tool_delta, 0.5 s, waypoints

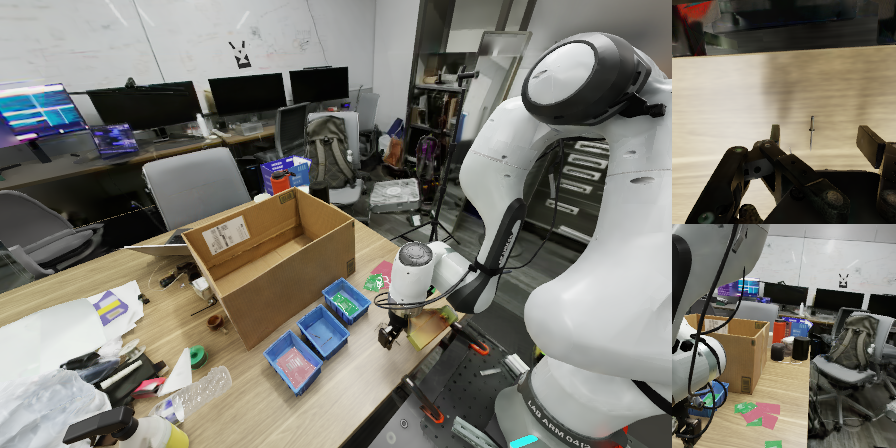R 144 711 385, -1 100 -2, -83 -2 -56, 70. Camera 738, -3 59 81, 100 5 0

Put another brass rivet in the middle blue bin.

R496496512503500499501
